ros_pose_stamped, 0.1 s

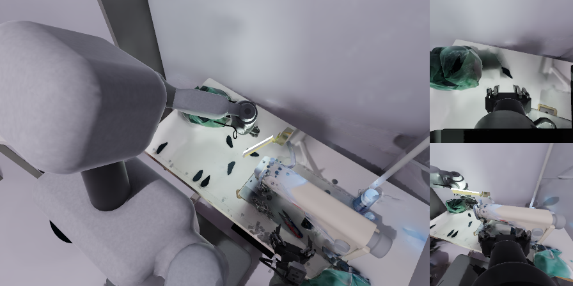R 292 -330 227, 78 23 -58, 26 -96 -2, 89. L 591 41 67, 35 10 -93, 28 -96 0, 54. Camera -26 -281 1159, 39 32 -86, 62 -79 -2
right_pose: {position: {x: 0.2922, y: -0.3296, z: 0.2272}, orientation: {x: -0.881, y: -0.115, z: -0.454, w: 0.069}}
right_gripper: {position: 0.0894}
left_pose: {position: {x: 0.5906, y: 0.0414, z: 0.0666}, orientation: {x: -0.973, y: -0.140, z: -0.182, w: 0.024}}
left_gripper: {position: 0.0538}

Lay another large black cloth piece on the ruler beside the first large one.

left_pose: {position: {x: 0.6186, y: 0.0447, z: 0.0658}, orientation: {x: -0.969, y: -0.157, z: -0.186, w: 0.030}}
